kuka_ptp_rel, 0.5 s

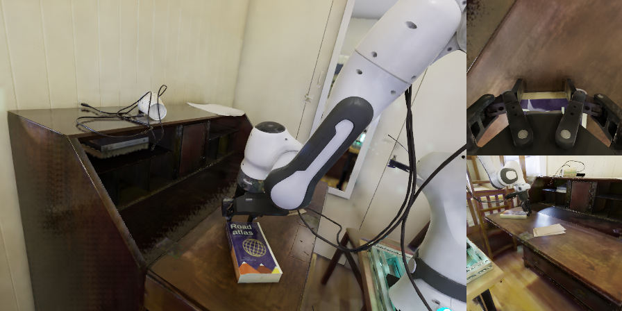R joints 56 22 -49 -144 8 166 59, 497 -13 5, 14 -23 -96, -83 -56 1, 64. Camera 341 583 428, 32 -89 -32, -91 -39 17

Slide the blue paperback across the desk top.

PTP_REL {A1 10.97, A2 -3.04, A3 -3.58, A4 -4.57, A5 -7.20, A6 2.27, A7 4.33}
GRIP(63.9)
